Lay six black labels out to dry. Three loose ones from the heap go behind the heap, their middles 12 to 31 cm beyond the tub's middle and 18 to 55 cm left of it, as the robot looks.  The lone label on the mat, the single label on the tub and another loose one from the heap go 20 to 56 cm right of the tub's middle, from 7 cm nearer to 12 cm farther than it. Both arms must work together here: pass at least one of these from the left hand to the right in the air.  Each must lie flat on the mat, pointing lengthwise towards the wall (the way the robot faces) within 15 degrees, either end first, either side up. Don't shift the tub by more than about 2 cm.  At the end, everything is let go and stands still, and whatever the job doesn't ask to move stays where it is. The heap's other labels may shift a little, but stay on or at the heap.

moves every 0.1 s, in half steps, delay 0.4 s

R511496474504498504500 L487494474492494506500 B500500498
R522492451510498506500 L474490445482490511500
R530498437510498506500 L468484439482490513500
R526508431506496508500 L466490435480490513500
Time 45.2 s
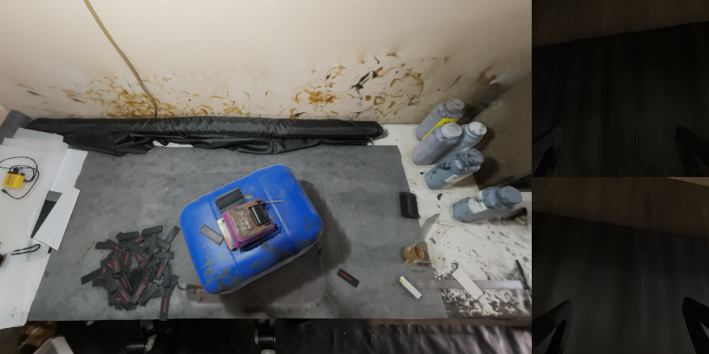C565 R505801257508565576598480506089e500752135 L368806249486567573598521499089e379752131

R522498433510496508500 L464490431480488515500e507512470
R524492441510496506500 L464488435482488515500e513512472
R522498437508496508500 L470490435482488511500
R522496435510496508500 L476490433480488511500
R522494439510496506500 L470484439482488513500
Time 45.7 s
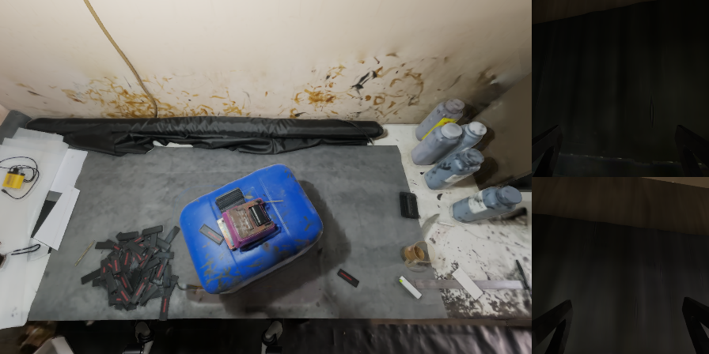C565 R511799244504558581599485506089e503754122 L361802236473575560595532504089e378753127

R518500437510494508500 L464484437480488515494
R520494437510494510500 L462484433480488515494
R520494439510496508500 L464484437482488515500e501504482
R516494438510496508495 L464484437482488515500e501504484
R518494437510496508495 L470488435480488511500
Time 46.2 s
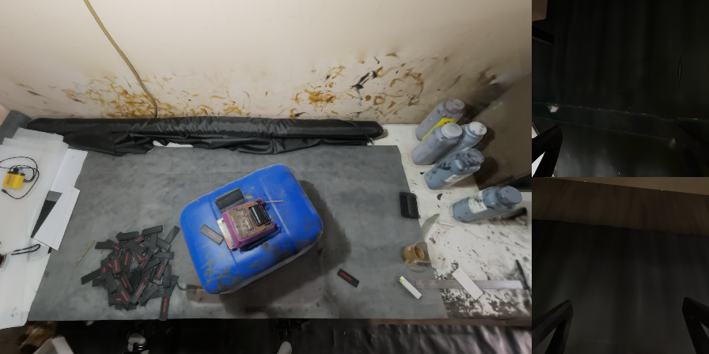C565 R517798230498551586599492507089e505755105 L354800220460581542591541507087e379754123

R520494441510496508500 L474488439480490511500
R516494440510496508500 L466484435480490515494
R522490437508496510500 L462480431482490515494
R519488457504500506500 L475480453484492509500
R513488464504500506500 L481480457484492507500
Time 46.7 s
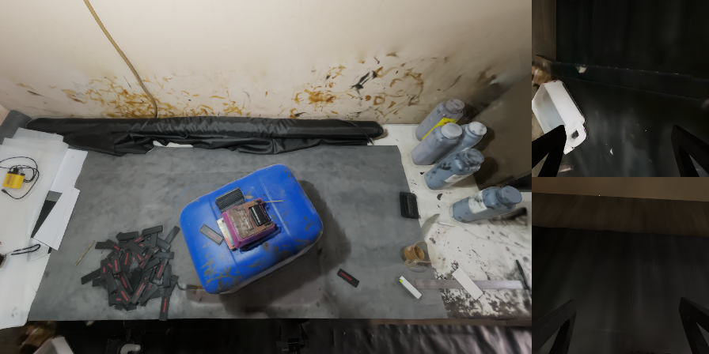C565 R523796215493542590599497510084e503751091 L346796205446581524584554508083e377753120

R513474460510498508500 L480474447482490509500
R522470445512496508500 L472470437484488515500
R517480461506500506500e478446501 L485480452482490507500
R509486470504500504500e480450511 L493480464484492504500
R507464472510498508495 L487464462486490512493
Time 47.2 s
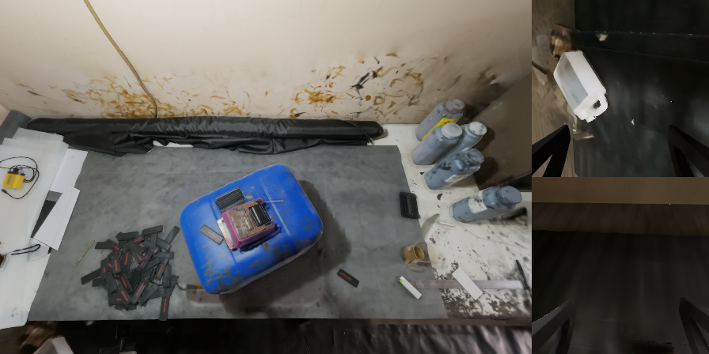C565 R527795204487536593599503513084e500740085 L338793194436576509577564507077e377743117

R509464482510498506495 L491464474488492508494
R513464474510498506500 L491466464486490510500
R508470486506498504500 L495472474486492506500
R504474492504500504500 L496474484490494502500
R502456488500492506500e500454502 L495460476496502502500
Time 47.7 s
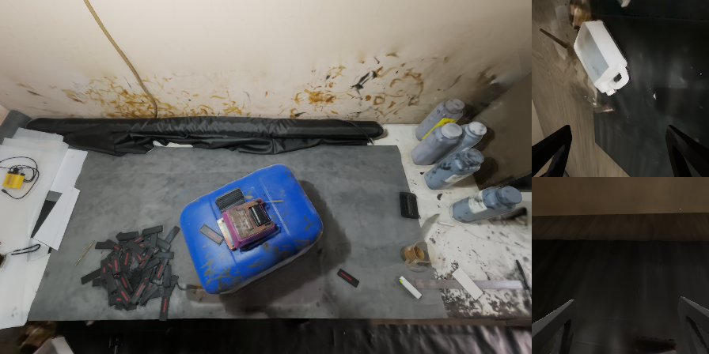C565 R531791193484529594599507514079e498728086 L334789181429569492570572503071e382732117

R500460490500490504500e500454508 L495460480496502500500
R511448480496488504500 L493452464494506502500
R502466484496492504500 L497464472492504498500
R500442492490486504500 L499444474492512496494
R498426492482478503500 L503436474500520494494
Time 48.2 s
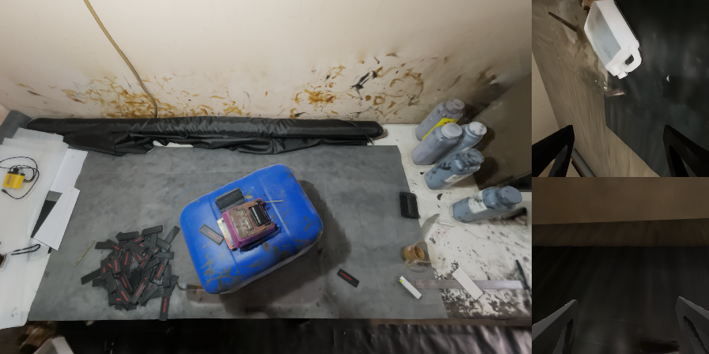C565 R532785190479527594598510519079e498720087 L332782177427567486567574500071e383723116

R498434500490482502500 L499440480496512496500
R500434504490484500494e516432506 L505444478490510496500
R486428506486482504494 L512434486498516494500
R492434510492486502500 L504434494498510498500
R494434512492486502500 L506440488492510498494
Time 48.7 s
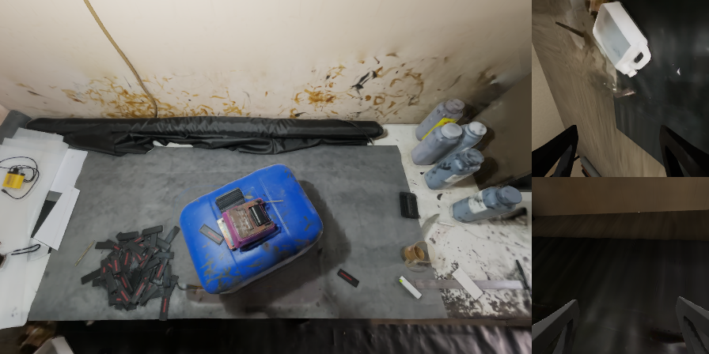C565 R532774187467535588594514530079e502707086 L332772171427568491569572492065e377711109

R488428510486482504500 L516430488494514494494
R484406515484476502500 L514412494502520494493
R492434512492486500500 L506438490494510498500
R494434512492486502500e511438518 L506440488492508498500
R486428510486482506495e516436514 L514430490494512496500
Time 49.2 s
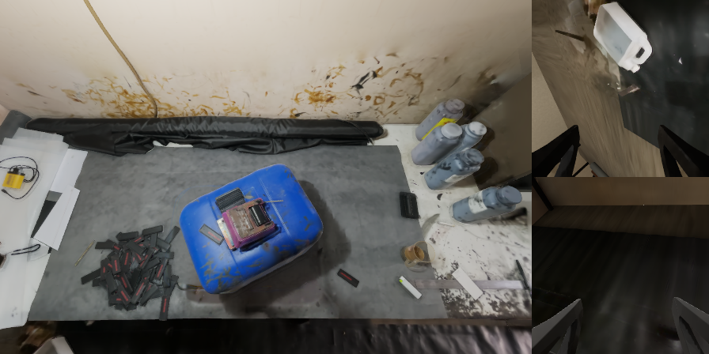C565 R529763188455542579589522539072e507693088 L335760170431572498571568483058e371696104

R486408516484480504495 L516410496498516496500
R487394528488478500500 L516412490498520494494
R495428518494486500500 L512442488494510496494
R494432514492486502500 L510440492494510498500
R488424510484480504500 L518430497496514496500
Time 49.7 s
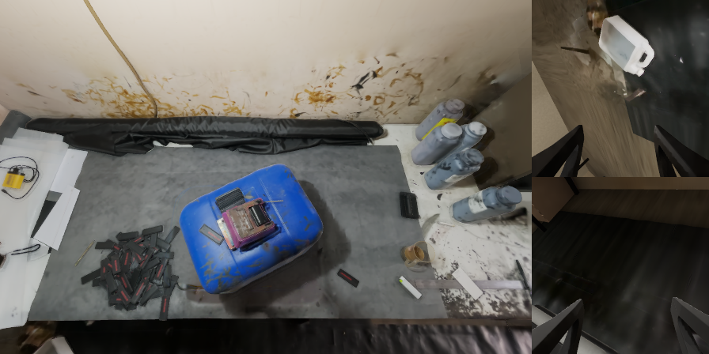C565 R526748190443549566582530549067e512678090 L337745169433574504571566475055e365679100

R486402514482474503500 L524410505498518494500
R487382528486472502495 L530412507496520494494
R485382524484474504495 L534416507494520494494
R485386518488478498500 L539414517498524494493
R492424514496488496500 L524438515496512500500
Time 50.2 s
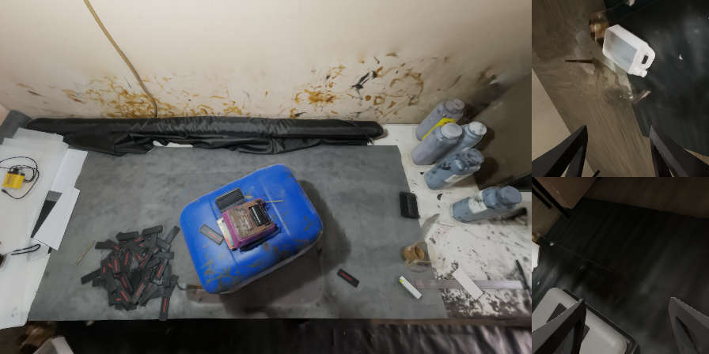C565 R524731193433555550573537557067e520663095 L341730169438578510571561465049e358662098

R492422512500490494500 L527436521496512500500
R494404512502490490500 L541428535498520496500
R496422510502492492500 L535436533498514500500
R498416514504492490500 L535430543498512502500
R496402510502492486495 L552432552498520496494
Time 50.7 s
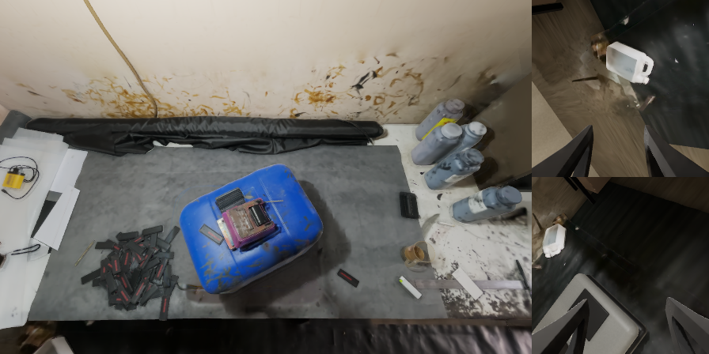C565 R521710197427559536565541564062e527645101 L349717171443581515568556453040e352645102

R496420508502494490495 L545442543498512500494
R500416514504494488500 L538436555498510502500
R498404514502492486500 L556432556494516500500
R491378522505490482500 L576412572496522496500
R487376530507490482500 L554400574500520500494
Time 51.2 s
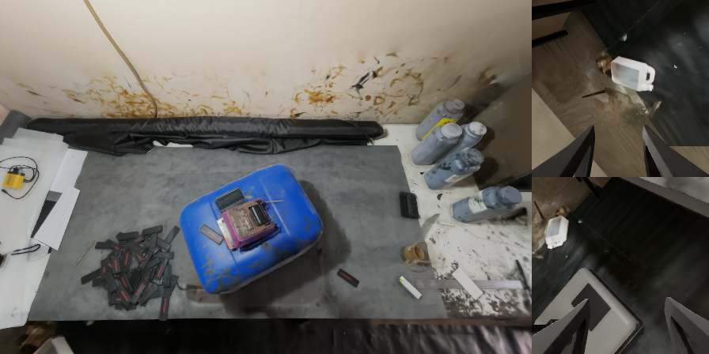C565 R519690200430563532562534571057e530631101 L361704181448583522561554442034e352630114

R481388527506490484500 L546400561498520500494
R479402527508486490495 L541406543494522494493
R477408529510484496495 L533408537492522486500
R471416529510480500495 L521408531491524480495
R463424527510476504500 L513412524491526478500
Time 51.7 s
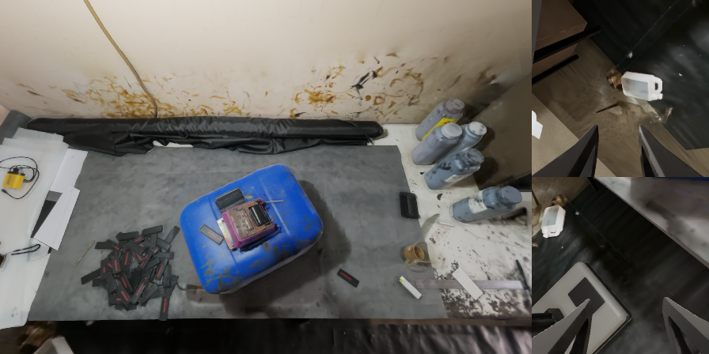C565 R515666204435570528559524577056e533615104 L376687194455585526549548428027e351610132

R459424531512476504500 L507406516489526478495e457356519
R455422535514474506500 L504396516489526478500e464348503
R447424534514472506500 L502390512489528478495
R449424538512474506500 L498388510491528476500
R449424538512474504495 L496388506491526476495
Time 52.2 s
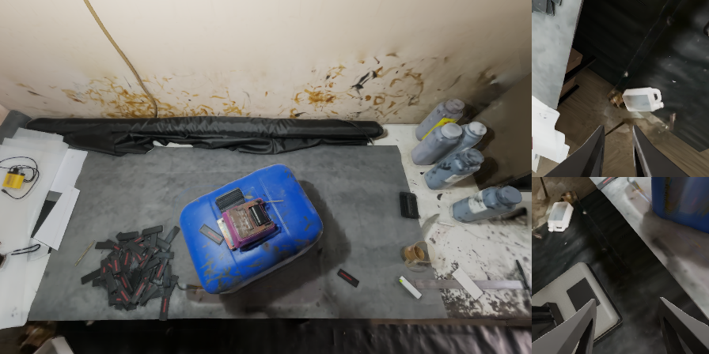C565 R509649210431568524548518586050e536608110 L383669198476594524541533415021e345584141

R451422540514474504495 L496392502489526478500
R453424541514474504500 L498394498487528478500
R453424541514476506500 L500396498487528476500
R453422541514476506500 L498394500487526478500
R453420541516476506500e500452562 L498396498487526478500
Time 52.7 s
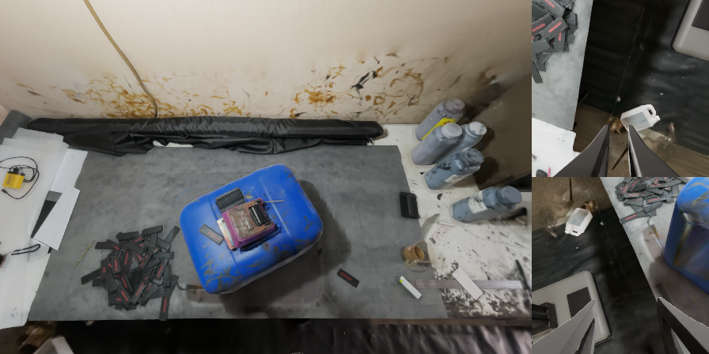C565 R496633219423562514526511596045e539602121 L384644200503599516524515404013e340553134

R471448527510484502500e503464540 L496438496492516486500
R496472514506496500500 L494478496498504496500
R506492504 L498502492
L502504492
L502502494
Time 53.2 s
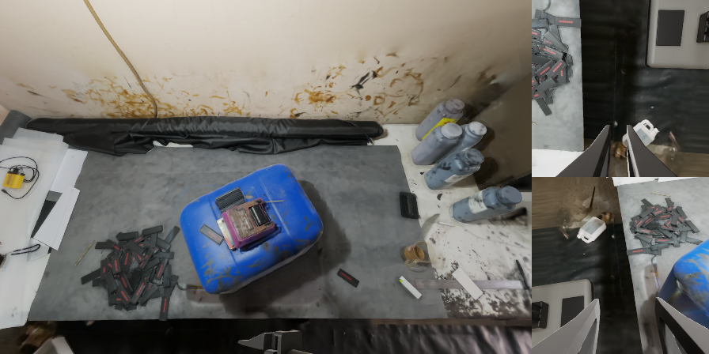C565 R483618227418557503505502600045e540596134 L385620201523597504503504400013e339539123

L502502494
L500500494
L500500496
hold
hold
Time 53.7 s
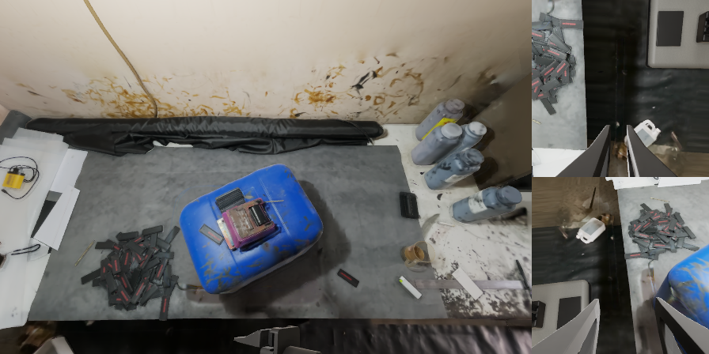C565 R484617227418557504506502600045e540595135 L385620200523597504504503400013e339538122

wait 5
B505499497
B510499495
B515499493
B518498492
B519498491
B519498491
B519498492
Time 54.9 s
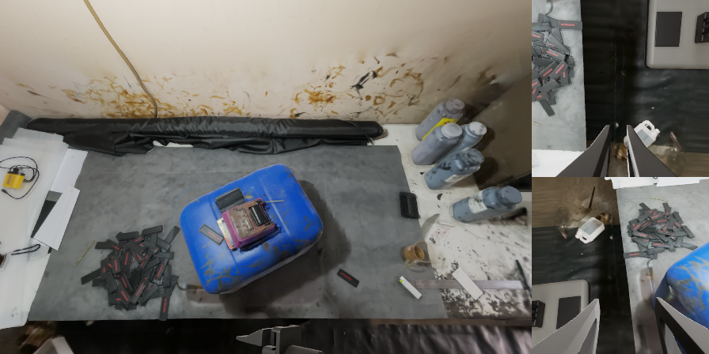C565 R485617228418557505507502600045e540594136 L385621201523597503503503400013e339538124

B519498492
B519498492
B519497491
B519497491
B519497491
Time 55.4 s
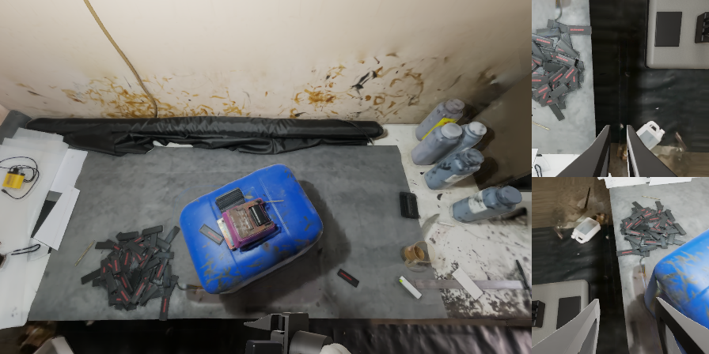C565 R488617234418557506509502600045e541594140 L388621209523597503501503400013e340538133

B519498491
B519498492
B519498492
B519498492
B519498492
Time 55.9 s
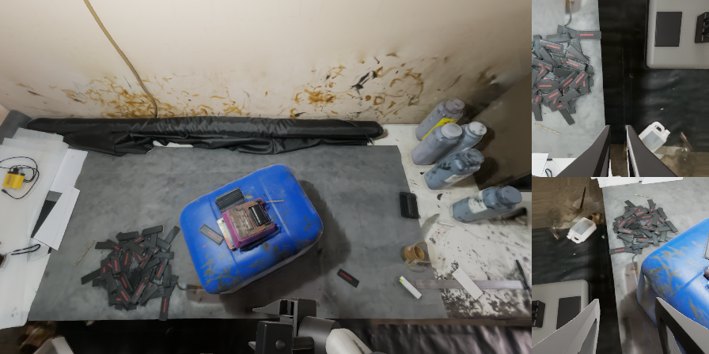C565 R492617239418557508511502599045e542594144 L391621216523597502499503400013e341538141

B519498492
B519498491
B519498491
B519498491
B519498492
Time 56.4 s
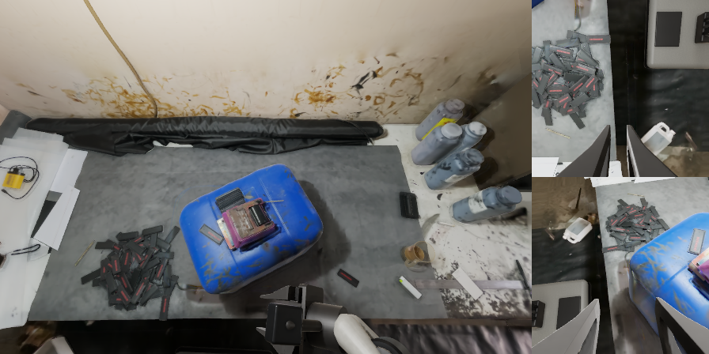C565 R495617244419557510514502599045e544594148 L394621224524597502496503400013e342538150

B520498492
B520498492
B520498491
B519498491
B519498491
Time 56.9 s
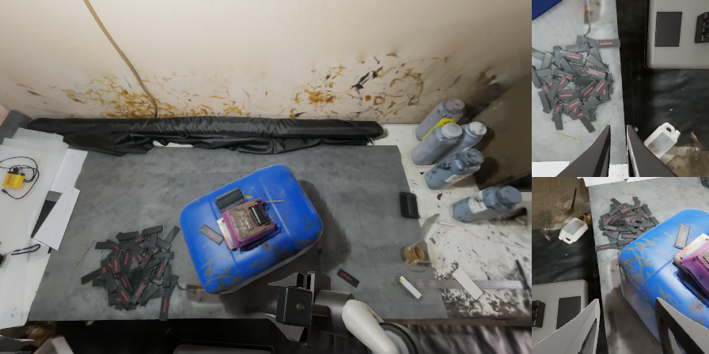C565 R498617249419557512516502599045e545594152 L397621231524597501494503400013e344538158

B519498492
B519498492
B519497492
B519497492
B519497491
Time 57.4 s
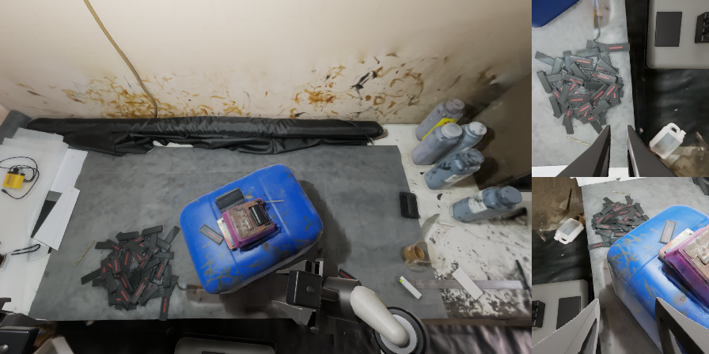C565 R502617254419557514518502598045e546594156 L400621238524597501492503400013e345538167

B519498491
B519498491
B519498492
B519498492
B519498492
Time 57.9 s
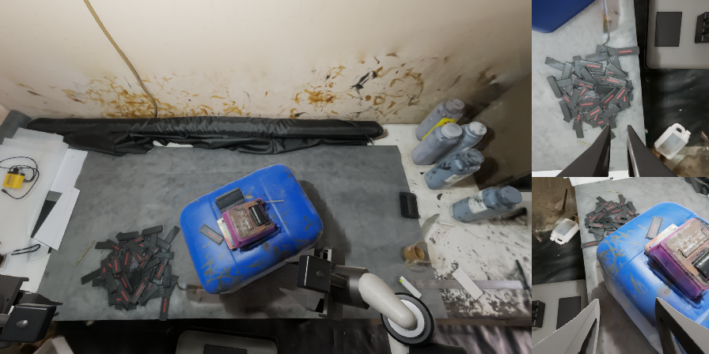C565 R506617259419557515520502598045e548594160 L403621245524597500490503401013e347538175

B519498491
B519498491
B520498491
B520498491
B520498492
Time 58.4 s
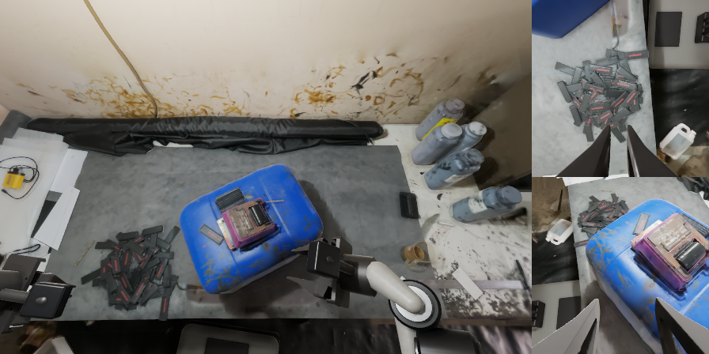C565 R510617264420557517522502597045e549594164 L407621253524597500487503401013e349538184

B519498492
B519498492
B519498492
B519498491
B519498491
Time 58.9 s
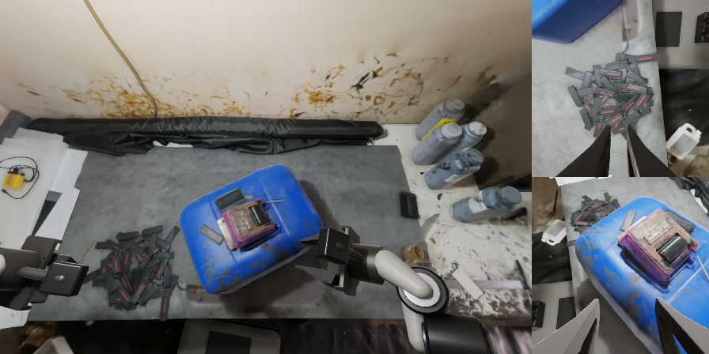C565 R513617268420557519524502597045e551594167 L410621260524597499485503401013e351538192

B519498491
B519498492
B519498492
B519498492
B519498492
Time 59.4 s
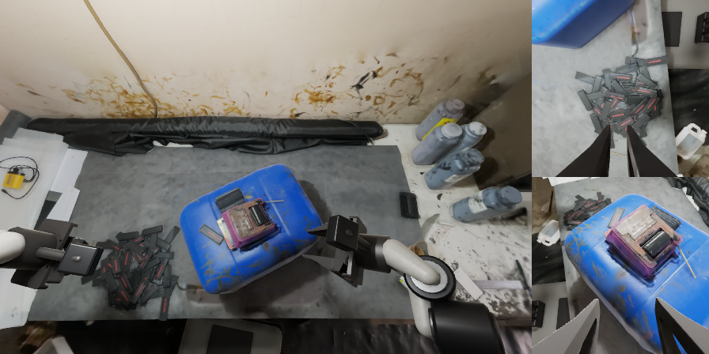C565 R517617273421557521527502596045e552594171 L414621266524597499483503401013e353538200

B519498491
B519498491
B520498491
B520498492
B520498492
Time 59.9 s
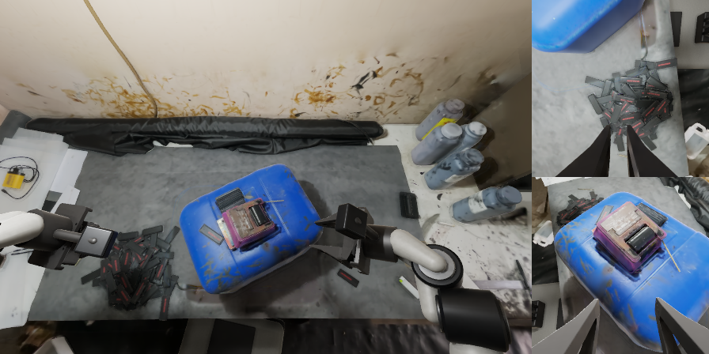C565 R522617278421557523529502596045e554594175 L418621274524597498481503402013e356538209

B519498491
B519498491
B519498492
B519498492
B519498492
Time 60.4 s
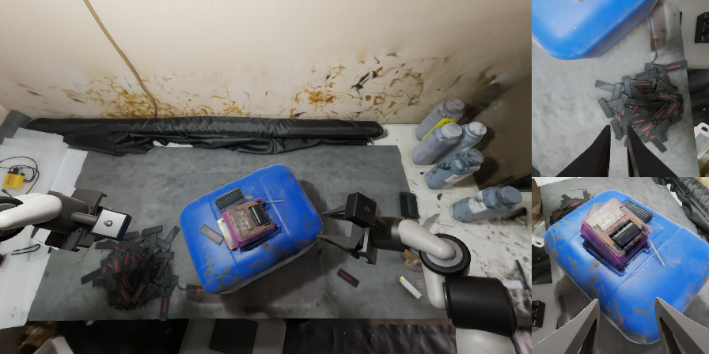C565 R525617282422557524531502595045e556594179 L422621280523597498479503402013e358538216

B519498492
B519498491
B519498491
B519498491
B519498492
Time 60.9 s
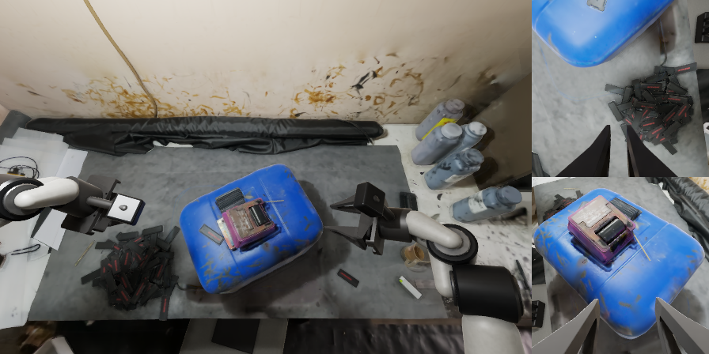C565 R530617286422557526533502594045e558594182 L426621287523597497477503403013e361538224

B519498492
B519498492
B519498491
B520498491
B520498492
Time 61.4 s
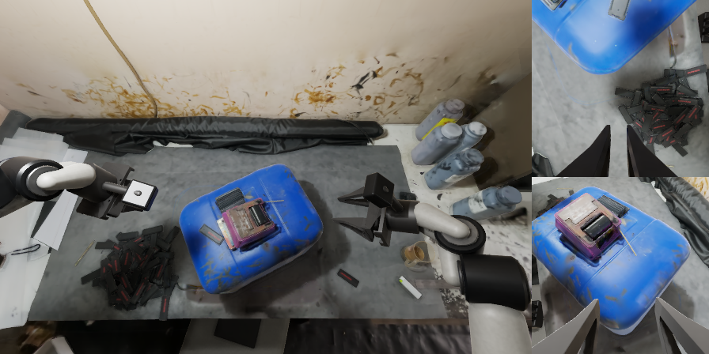C565 R534617290423557528535502594045e560594186 L431621293523597497475503403013e364538232

B520498492
B519498492
B519498491
B519498491
B519498491
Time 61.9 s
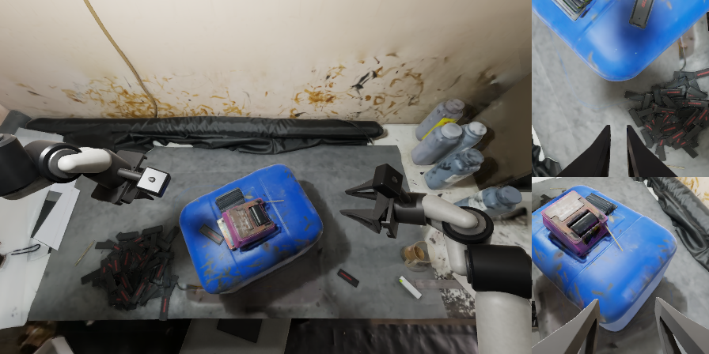C565 R539617295424557530537502593045e562594190 L436621300523597496472503404013e368538241

B519498492
B519498492
B519498492
B519498491
B515499494
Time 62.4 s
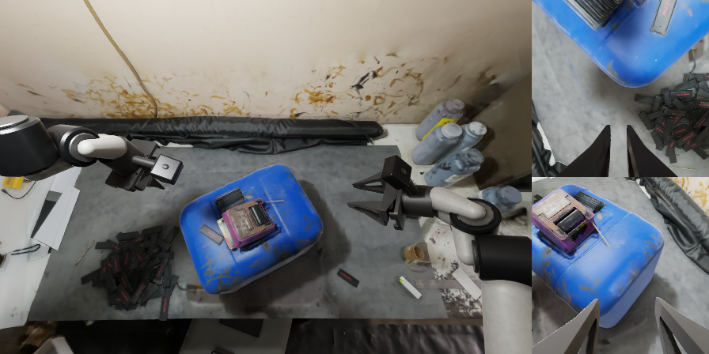C565 R543617299424557531539502592045e565594193 L440621306523597495470503405013e371538249

B510499496
B505500498
hold
hold
hold
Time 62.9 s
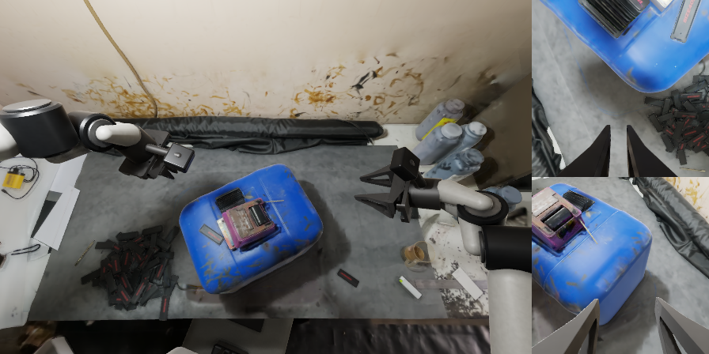C565 R547617302425557533541502591045e566594196 L444621311523597495468503405013e374538254

hold
L517502475494508496526
L534506450490516491526
L529506454490514491515
L523518456496510493500
L522528452501510496500
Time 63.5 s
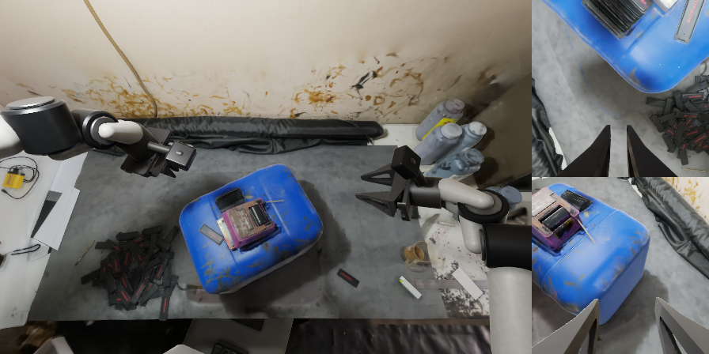C565 R547617302425557533541502591045e566594197 L445620311524597494467503406023e374538255

L534536438500514494500
L521520463501510496500
L519520464508508499500
L522524454515508499500e507492496
L524526441512508498500e509490497
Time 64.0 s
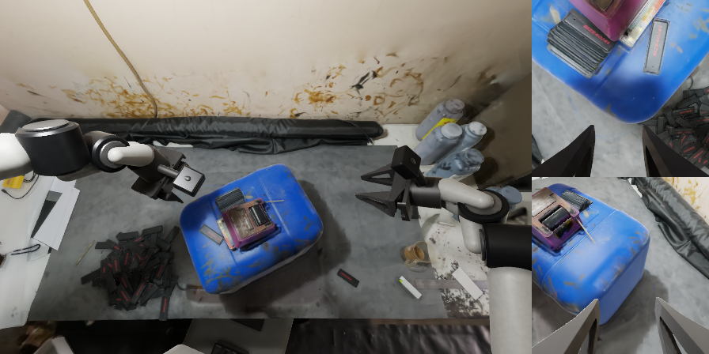C565 R547617302425557533541502591045e566594197 L453626297529595487456501410037e374539255

L519508475516506499500
L516508497516504499500
L512522485506504500500
L507524489
L506518492504502501500e515494514
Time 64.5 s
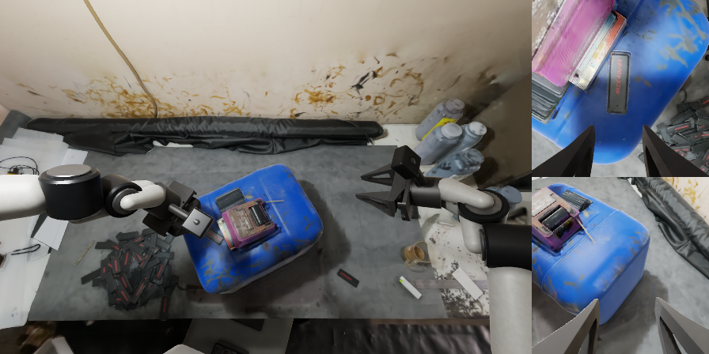C565 R547617302425557533541502591045e566594197 L457633287529595493450508414037e375540255

L502516495e517488511
L504508505506502500500
L511502509508502497500
L506510498
L503512497
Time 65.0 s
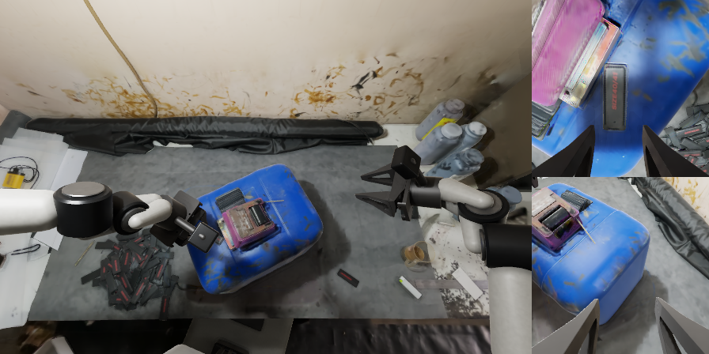C565 R547617302425557533541502591045e566594197 L458639283528596495448510415037e376542257

L499508498e513490508
L497504503e513488506
L502494512
L506492511
L503496508
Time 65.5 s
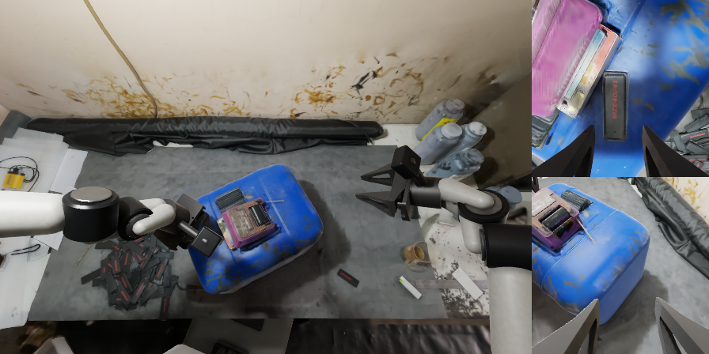C565 R547617302425557533541502591045e566594197 L459641281529596495448512415037e378541259

L502496506
L501498504
hold
hold
hold
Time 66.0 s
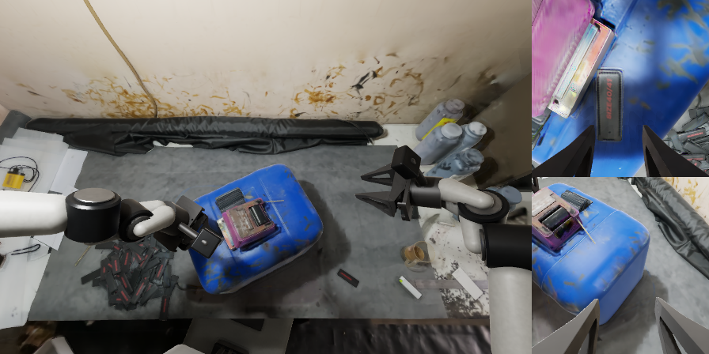C565 R547617302425557533541502591045e566594197 L459641282529596496448512415037e379540259

hold
L501502504500502500500
L503508508
L503510508498504501500
L502510506
L501512504498504501500
L501514504e513498514
L501508502e512494511
